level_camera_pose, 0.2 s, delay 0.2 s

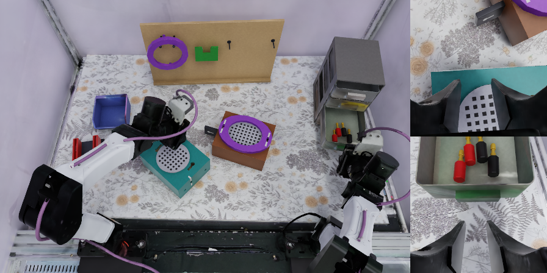R 425 872 418, 14 47 87, 99 0 -16, 27. L -96 846 493, 52 66 54, 72 0 -69, 38. Camera 972, -1 87 50, 100 2 0
R606718354514547587599500484027 L476711373552566554572500431038

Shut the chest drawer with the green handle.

R609718363516544588598499482027
